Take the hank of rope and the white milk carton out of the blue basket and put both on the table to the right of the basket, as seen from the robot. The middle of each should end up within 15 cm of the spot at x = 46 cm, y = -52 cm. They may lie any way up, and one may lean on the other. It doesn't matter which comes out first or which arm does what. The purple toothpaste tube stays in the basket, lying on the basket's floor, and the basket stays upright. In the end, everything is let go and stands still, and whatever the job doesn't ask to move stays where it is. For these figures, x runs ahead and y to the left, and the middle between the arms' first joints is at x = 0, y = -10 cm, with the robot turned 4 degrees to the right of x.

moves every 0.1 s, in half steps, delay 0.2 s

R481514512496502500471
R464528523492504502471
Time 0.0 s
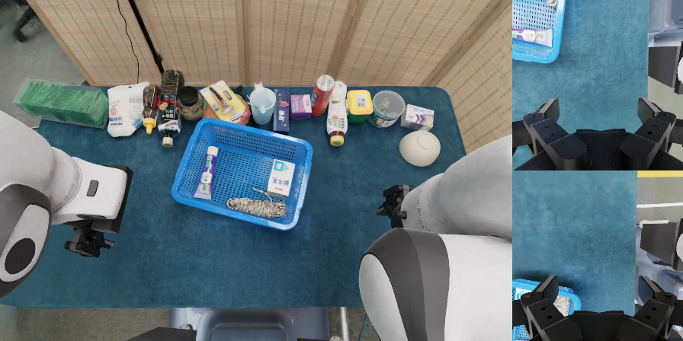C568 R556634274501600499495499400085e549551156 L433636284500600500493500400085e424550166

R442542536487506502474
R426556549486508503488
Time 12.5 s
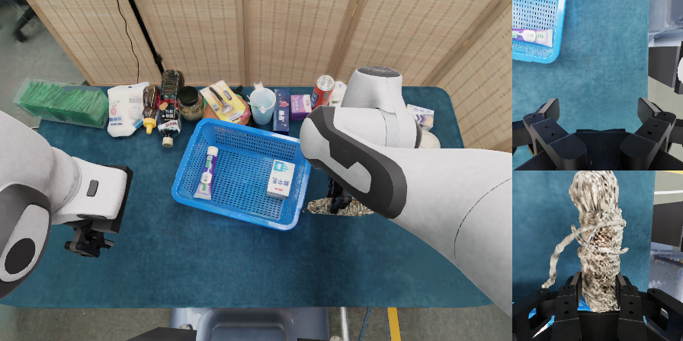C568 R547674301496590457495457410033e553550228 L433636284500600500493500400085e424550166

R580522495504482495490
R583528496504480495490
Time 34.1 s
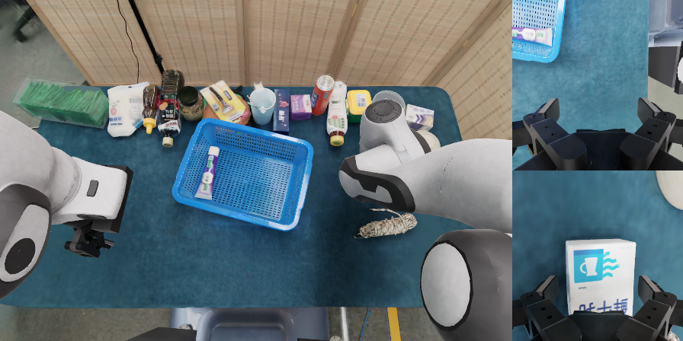C568 R589707331530595492592469477085e563568251 L433636284500600500493500400085e424550166

R501496497
R499496498
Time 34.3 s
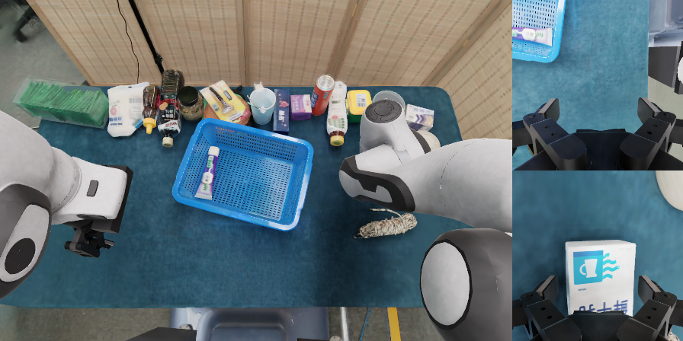C568 R589707331530595492592469477085e563568251 L433636284500600500493500400085e424550166

R498470496
R498444496
R498398496
R495360491
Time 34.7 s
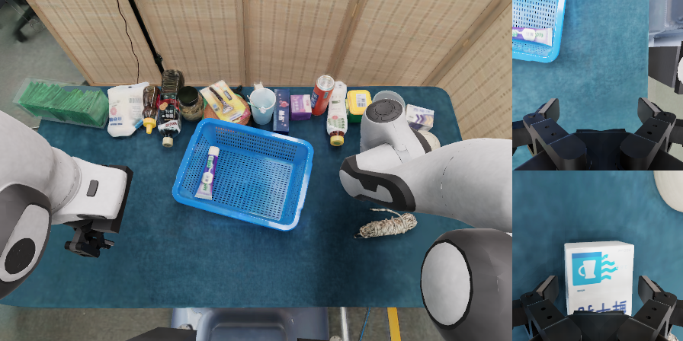C568 R590707332530595493592469476085e563567250 L433636284500600500493500400085e424550166

R494344488
R488342481496498505500
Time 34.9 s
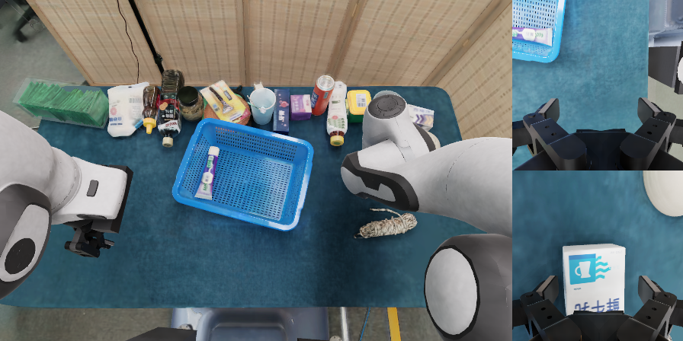C568 R590701333531595493591468475085e563565248 L433636284500600500493500400085e424550166

R485392476495498507500
R482442473496498509500
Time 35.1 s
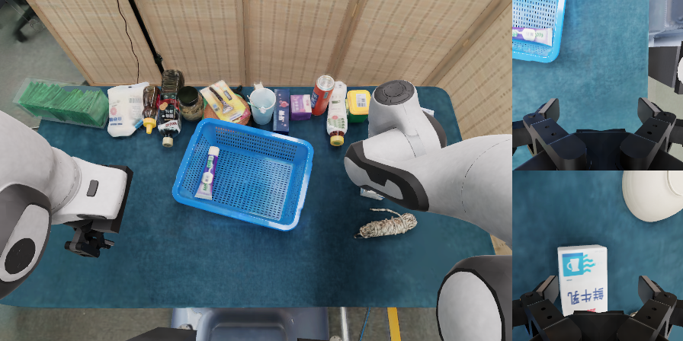C568 R591690334533594494591466475085e562561243 L433636284500600500493500400085e424550166

R481484472494498510500
R481508472492498511500
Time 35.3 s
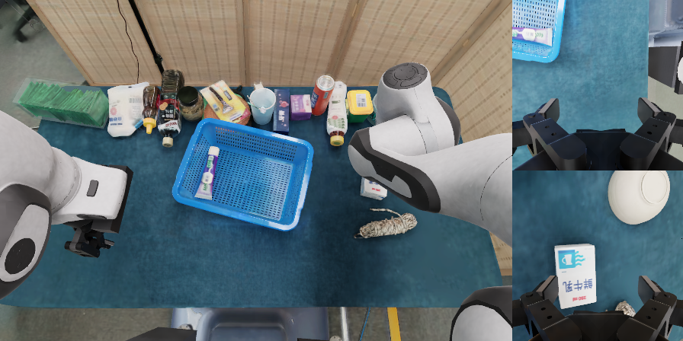C568 R592680334534594495590466475085e561557239 L433636284500600500493500400085e424550166

R480512474492498511500
R480508479494498510500
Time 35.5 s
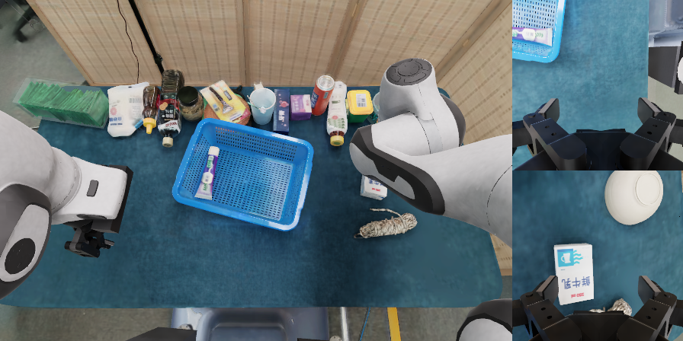C568 R592678334534594495590466475085e561556237 L433636284500600500493500400085e424550166

R485504483495498507500
R489500488
